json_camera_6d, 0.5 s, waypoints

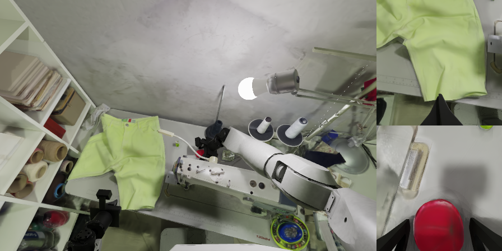R 72 154 1029, -58 49 65, -3 -81 59, 65. L -288 308 739, 6 -18 98, 100 6 -5, 0. Base. Head 0 60. Camera 990, 0 -50 -87
{"right": {"position": [0.072, 0.154, 1.029], "rotation": [-0.815, -0.321, -0.483, -0.030, -0.808, 0.589], "gripper": 0.065}, "left": {"position": [-0.288, 0.308, 0.739], "rotation": [0.055, -0.981, -0.186, 0.997, 0.064, -0.046], "gripper": 0.000}, "base": [0.000, 0.000, 0.000], "head": [0.000, 1.049]}

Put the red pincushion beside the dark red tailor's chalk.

{"right": {"position": [0.061, 0.084, 0.953], "rotation": [-0.843, -0.217, -0.492, -0.097, -0.838, 0.536], "gripper": 0.066}, "left": {"position": [-0.289, 0.308, 0.739], "rotation": [0.056, -0.981, -0.186, 0.997, 0.065, -0.045], "gripper": 0.000}, "base": [0.000, 0.000, 0.000], "head": [0.000, 1.048]}
